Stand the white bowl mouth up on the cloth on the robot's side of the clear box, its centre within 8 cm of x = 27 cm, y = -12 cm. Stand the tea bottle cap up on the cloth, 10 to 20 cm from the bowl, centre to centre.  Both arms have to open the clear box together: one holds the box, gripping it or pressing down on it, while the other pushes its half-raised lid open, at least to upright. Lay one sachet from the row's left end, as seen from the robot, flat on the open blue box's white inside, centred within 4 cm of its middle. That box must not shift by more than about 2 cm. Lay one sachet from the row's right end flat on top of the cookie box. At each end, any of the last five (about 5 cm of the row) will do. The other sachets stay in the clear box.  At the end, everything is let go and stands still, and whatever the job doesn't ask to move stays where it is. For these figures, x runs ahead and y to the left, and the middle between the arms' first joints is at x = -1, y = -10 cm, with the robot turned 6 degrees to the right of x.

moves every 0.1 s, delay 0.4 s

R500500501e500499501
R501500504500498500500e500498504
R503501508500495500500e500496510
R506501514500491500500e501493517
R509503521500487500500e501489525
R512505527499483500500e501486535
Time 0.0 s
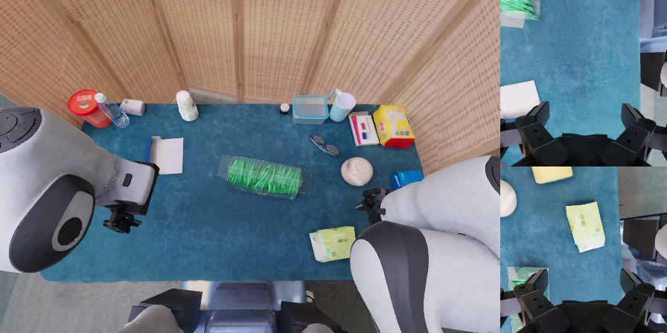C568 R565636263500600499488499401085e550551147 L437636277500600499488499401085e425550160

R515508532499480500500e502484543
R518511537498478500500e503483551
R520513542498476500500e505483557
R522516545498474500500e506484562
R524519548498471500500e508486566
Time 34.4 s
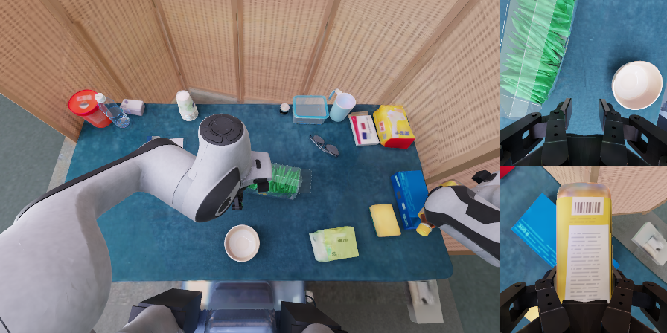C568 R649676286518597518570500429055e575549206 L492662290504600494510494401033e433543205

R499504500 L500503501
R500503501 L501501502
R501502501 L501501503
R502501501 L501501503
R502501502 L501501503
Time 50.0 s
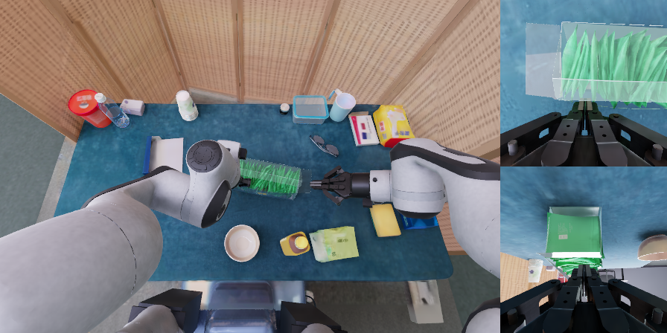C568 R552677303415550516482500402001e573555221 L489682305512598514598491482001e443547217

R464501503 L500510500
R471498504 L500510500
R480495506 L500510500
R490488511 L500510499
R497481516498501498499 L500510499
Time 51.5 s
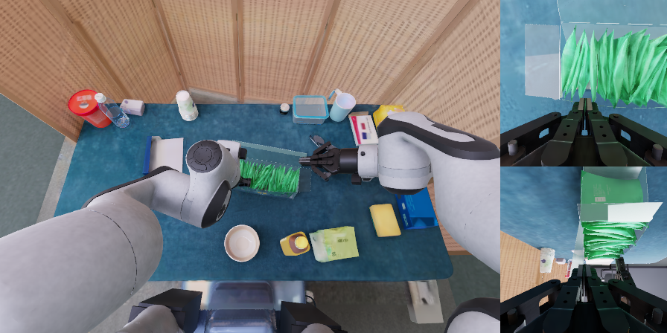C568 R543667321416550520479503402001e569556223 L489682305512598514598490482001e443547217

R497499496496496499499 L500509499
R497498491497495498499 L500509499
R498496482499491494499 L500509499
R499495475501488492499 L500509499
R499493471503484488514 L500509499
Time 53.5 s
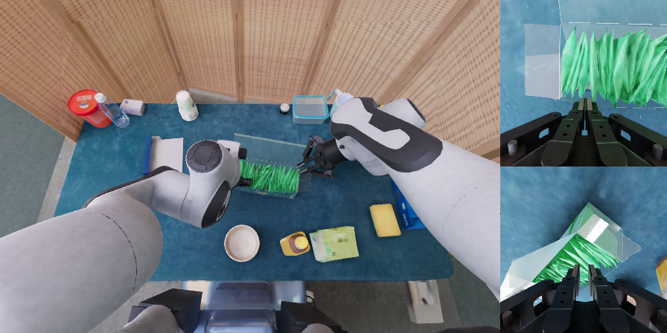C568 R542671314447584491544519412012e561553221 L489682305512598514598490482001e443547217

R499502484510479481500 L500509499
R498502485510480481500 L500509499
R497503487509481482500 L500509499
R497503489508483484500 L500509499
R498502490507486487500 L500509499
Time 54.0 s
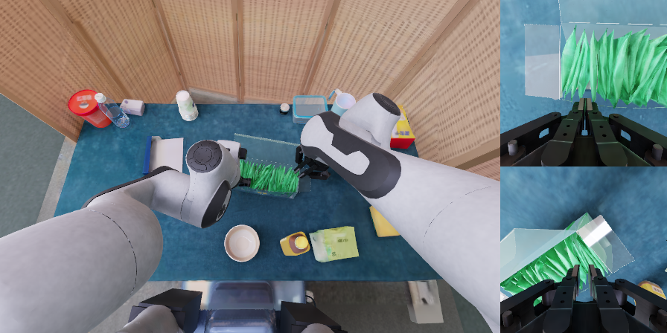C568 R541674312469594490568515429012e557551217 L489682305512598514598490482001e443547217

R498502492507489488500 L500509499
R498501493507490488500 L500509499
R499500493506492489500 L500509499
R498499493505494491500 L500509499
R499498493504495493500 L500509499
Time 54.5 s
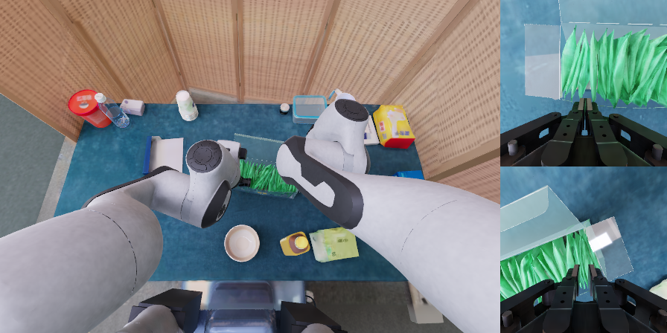C568 R538677310488599494585507448012e554549215 L489682305512598514598490482001e443547217

R501496493503498494500 L500509499
R502495493502499496500 L500509499
R502495494502500496500 L500509499
R502495494502501497500 L500509499
R502495494502501497500 L500509499
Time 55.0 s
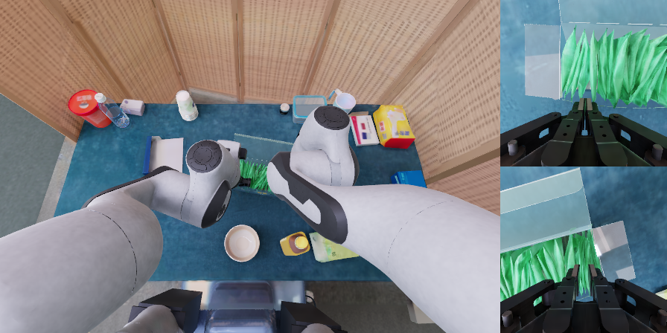C568 R537679310497600498591502458012e553549215 L489682305512598514598490482001e443547217

R501495494502501498500 L500509499
R500496495 L500509499
R500497496 L500509499
R500499498 L500509499
L500509499
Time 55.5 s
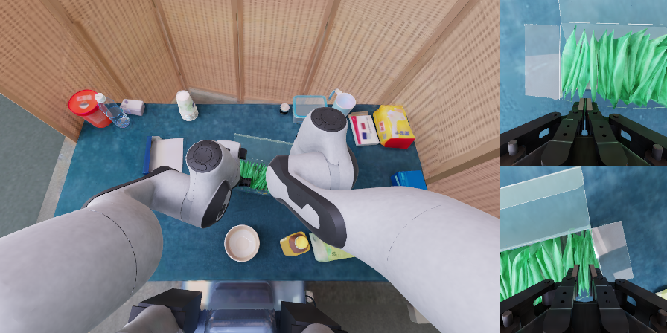C568 R537679310499600499591501459012e552549214 L489682305512598514598490482001e443547217

R501502501 L500509499
R500502502 L500509499
R500502502 L500509499
R500502502 L500509499
R500502502 L500509499
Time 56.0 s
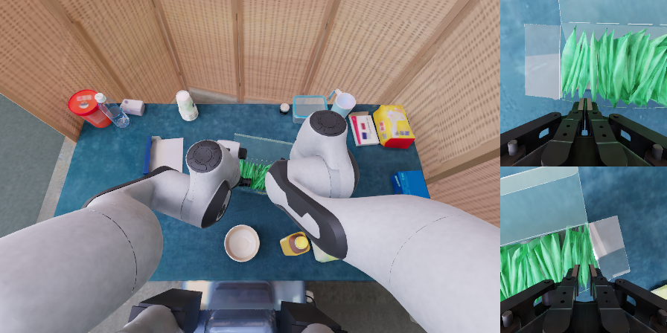C568 R537677308500600500591500458012e552548211 L489682305512598514598490482001e443547217

R500502502 L500509499
R500502502 L499509499
R500502502 L500509499
R501502506 L500509499
R502503509 L500509499
R503504517500499500500 L500509499
R505505523 L500509499
R505507526499498500500 L500509499
R506509526 L500509499
R504511520 L500509499
R503512513 L500509499
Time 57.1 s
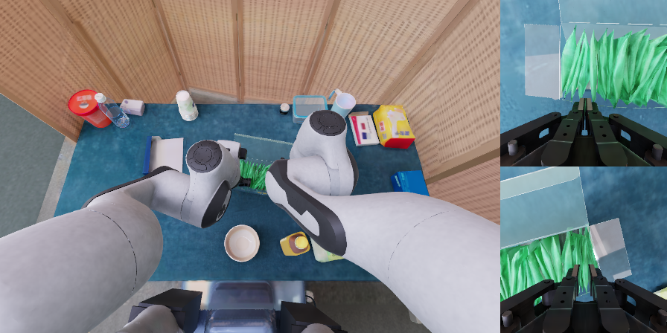C568 R538678310500600501591500458012e552549213 L489682305512598514598490482001e443547217

R502510508 L500509499
R502508506 L500509499
R502505505 L499510499
R501505504 L499510499
R500505504 L500510499
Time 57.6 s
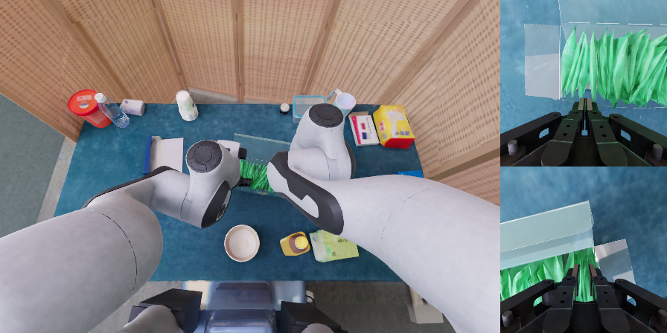C568 R539681315500600500591500459012e553551219 L489682305512598514598490482001e443547217

R499505504 L500509499
R495505504 L499509499
R492505504 L499509499
R489505504 L500509499
R486505504 L500510499
R484505504 L499510499
R483505503 L500509499
R485506503 L500509499
R487506502 L500509499
R490506501 L500509499
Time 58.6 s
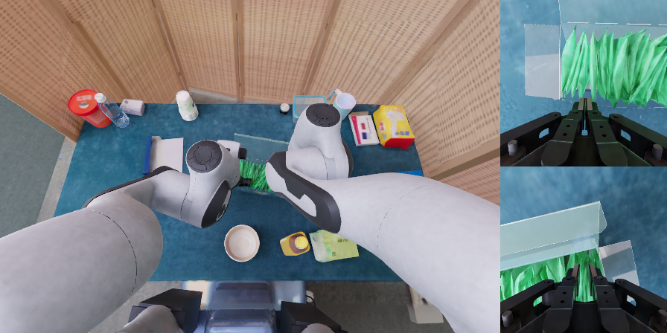C568 R537682316501600500591500459012e553552220 L489682305512598514598490482001e443547217

R492506501 L500509499
R494504500 L499509499
R495501500 L500509499
R496496497 L500509499
R498491494 L500509499
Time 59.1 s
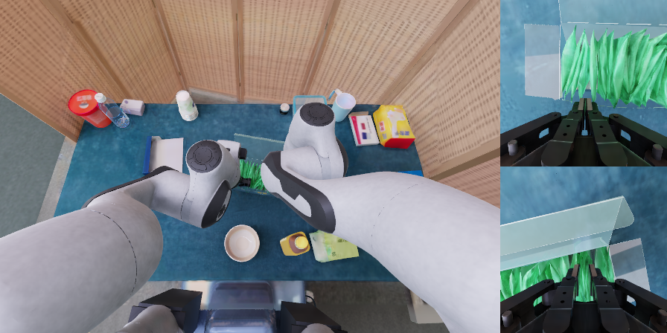C568 R535682317501600501591500460012e552552220 L489682305512598514598490482001e443547217

R499490490 L500509499
R500489487 L500509499
R501488484 L500509499
R501488482 L500509499
R501489482 L500509499
R501489482 L500509499
R501490481 L500509499
R501490483 L500509499
R501491485 L500509499
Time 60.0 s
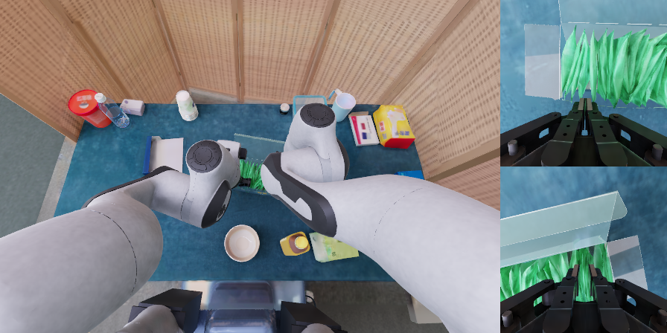C568 R535680315501600501592499460012e552551219 L489682305512598514598490482001e443547217

R500492488 L500509499
R500492490 L500509499
R499493491 L500509499
R499493491 L500509499
R500494491 L500509499
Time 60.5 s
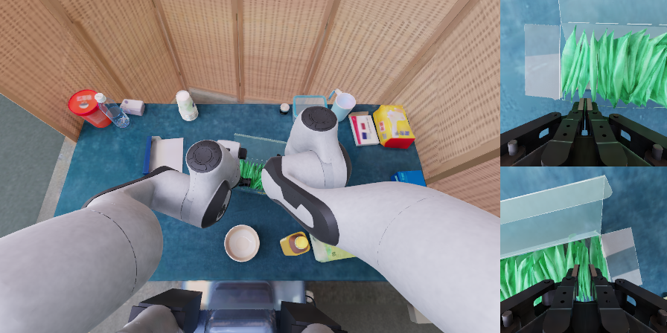C568 R535679313502600501591499460012e552550216 L489682305512598514598490482001e443547217

R500495493 L500509499
R500497496 L500509499
L500509499
L500509499
L500509499
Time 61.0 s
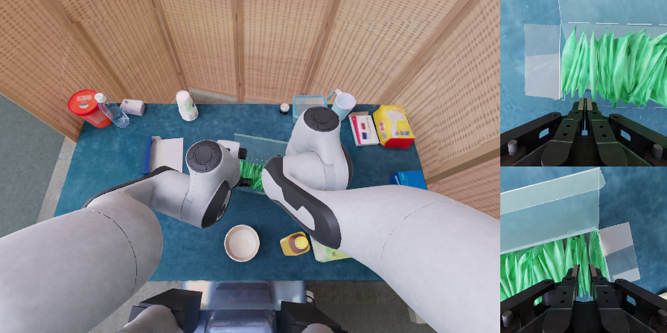C568 R535678311501600500591500459012e552549215 L489682305512598514598490482001e443547217

R500502501 L500509499
R500501502 L500509499
R500501502 L500509499
R500501502 L500509499
R500501502 L500509499
R500501502 L500509499
R500501502 L500509499
R501502504 L500509499
R501503506 L500509499
R504505511 L500509499
R506507517 L500509499
R507509521 L500509499
R508511523 L500509499
R507513520 L500509499
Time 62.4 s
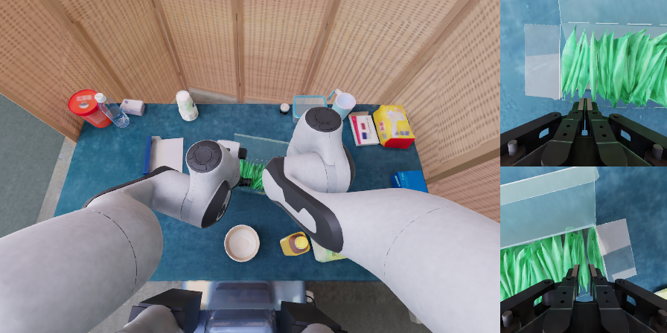C568 R536677310500600499591500460012e552549213 L489682305512598514598490482001e443547217

R506514516 L500509499
R504515513 L500509499
R503514511 L500509499
R503512510502499498500 L500509499
R503509510503499498500 L500509499
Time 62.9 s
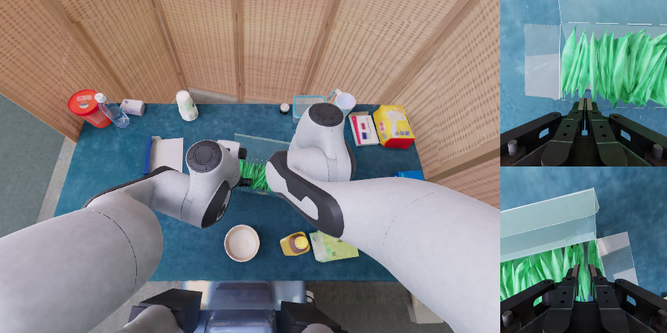C568 R537680314499600499591500459012e553551218 L489682305512598514598490482001e443547217

R503508509503499498500 L500509499
R503508509503499499500 L499509499
R503508509503499499488 L500509499
R503508509503499499488 L499509499
R503508507502499499492 L499509499
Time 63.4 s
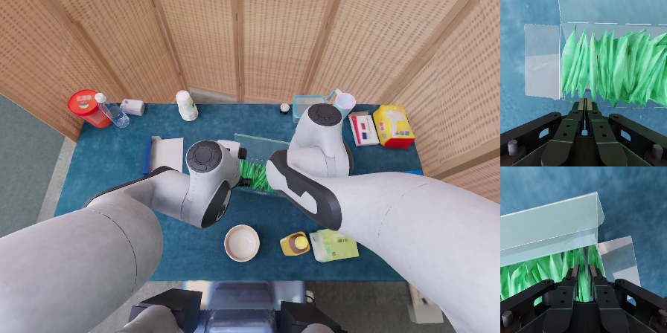C568 R538683314499600497591500459012e553552221 L489682305512598514598490482001e443547217

R502508506501500499495 L499509499
R502508505 L499509499
R501507505 L499510499
R501507505 L499510499
R501507505 L499510499
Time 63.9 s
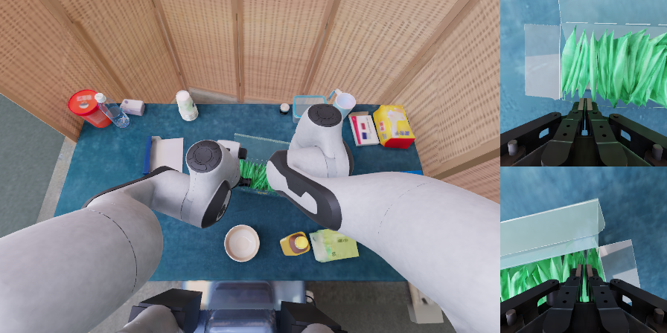C568 R538683315499600499592500460004e553552221 L489682305512598514598490482001e443547217

R501507505 L499509499
R501507505 L499510499
R501507505 L499509499
R501507505 L499510499
R501506505 L499510499
R501505505 L499509499
R501501505499500500497 L499509499
R501498505498500501497 L499509499
R501494504 L499509499
R501489503497500501497 L499510499
R501485502496500501497 L499510499
R501480501496500502497 L499510499
R500477500497501502497 L499510499
R500475498498501502497 L499510499
R499472497 L499510499
R499469496 L499510499
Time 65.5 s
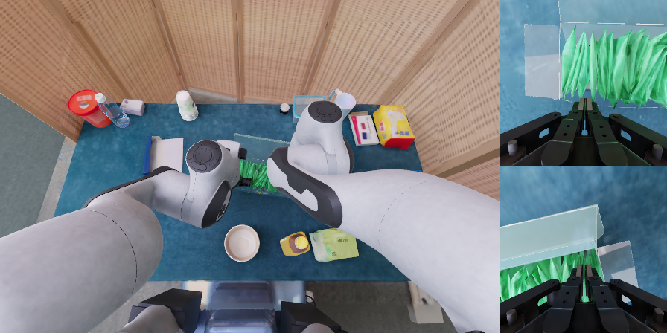C568 R538682316499600497592499461003e553552221 L489682305512598514598490482001e443547217

R499467495 L499510499
R498467495 L499510499
R498467495 L500508499
R498468495 L500507500
R498469495 L501503502
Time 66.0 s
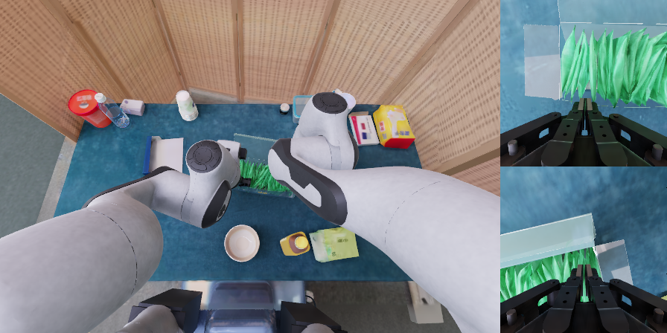C568 R539677317499600496592500460003e553552219 L489682305512598515598490482001e443547217

R497469494 L502499504
R497467494 L503493507
R497466494 L504486510497500501499
R497464494 L507482517493501500514
R497463493 L508478525491501499513
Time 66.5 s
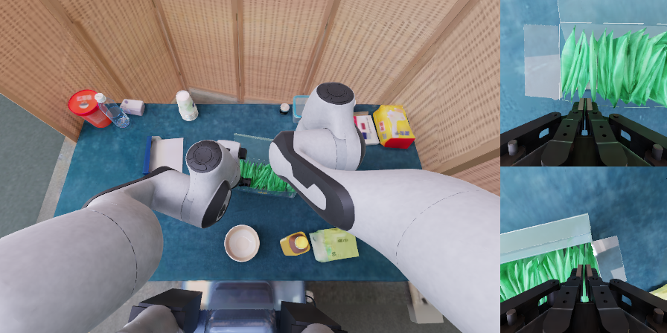C568 R539671317499600496592499460003e553550216 L489682305512598515598490482001e443547217

R497469493 L509481527490501498512
R497475493 L507486526491501499500
R497481493 L505492522492501499500
R497485492 L504495519493501500500
R497486492 L504496517493500500500
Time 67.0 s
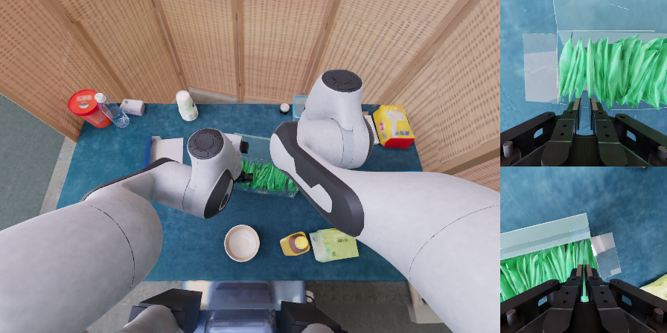C568 R539661317499600496592499460003e552548212 L490679308513599510598489482013e444547218

R497487492 L504495516494500499500
R497487492 L503494516494500499500
R497488492 L502493514495501499500
R497488492 L501493511496501500500
R497489494 L501493508497500500500
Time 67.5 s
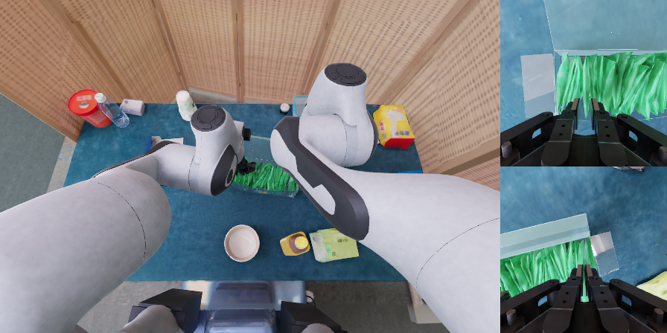C568 R539658317499600496592500460003e552548210 L492677314515599502597486482015e446549222

R498492496 L501493506
R499496498 L500492505
L500492504
R500503500 L500493504
R500504500 L499495503
